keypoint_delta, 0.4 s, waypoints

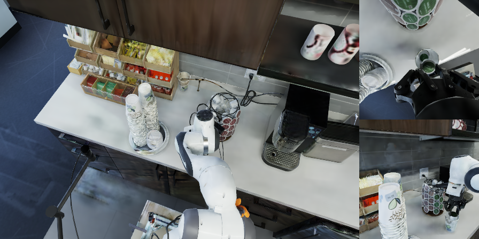R 113 1196 547, 3 100 1, 71 -1 -70, 47. Camera 1337, 0 85 52, 100 0 0

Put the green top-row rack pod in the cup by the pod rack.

R505509505506499500492502513
